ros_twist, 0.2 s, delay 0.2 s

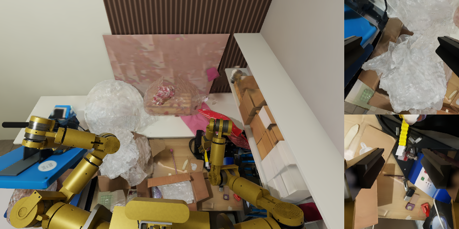R 488 -245 202, 13 -11 -98, 30 -94 15, 51. L 398 477 414, 54 3 -84, 53 -79 31, 91. Camera -102 -38 1292, 63 4 -77, 6 -100 1

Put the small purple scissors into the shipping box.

right_twist: {linear: {x: -0.256, y: -0.162, z: -0.064}, angular: {x: 0.06, y: 0.56, z: -0.40}}
right_gripper: {position: 0.052}
left_twist: {linear: {x: 0.000, y: 0.000, z: 0.000}, angular: {x: 0.00, y: 0.00, z: 0.00}}
left_gripper: {position: 0.091}
